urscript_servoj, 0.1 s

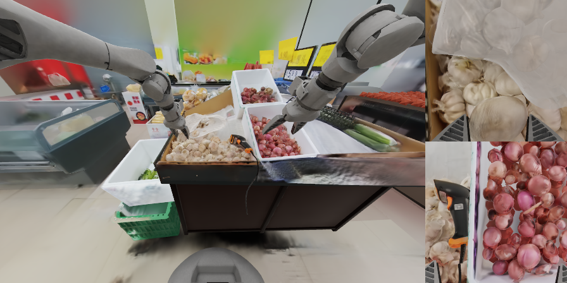R joints 123 -63 -156 -122 165 -42 -54, 505 -264 233, 51 2 -86, 3 -100 0, 119. L joints -83 37 139 -90 -148 42 29, 660 201 122, 47 -4 -88, -20 -98 -6, 60. Base. Camera 46 24 474, 84 0 -54, 0 -100 0
servoj([2.1446, -1.0931, -2.7265, -2.1213, 2.8758, -0.7365, -0.9352]) # right
rq_move(3) # right
servoj([-1.4525, 0.6474, 2.4286, -1.5693, -2.5803, 0.7360, 0.5086]) # left
rq_move(127) # left
set_base([0.000, 0.000, 0.0000])

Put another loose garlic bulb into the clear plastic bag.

servoj([-1.4872, 0.6799, 2.4345, -1.6299, -2.6005, 0.6976, 0.5489]) # left
rq_move(137) # left
set_base([0.000, 0.000, 0.0004])
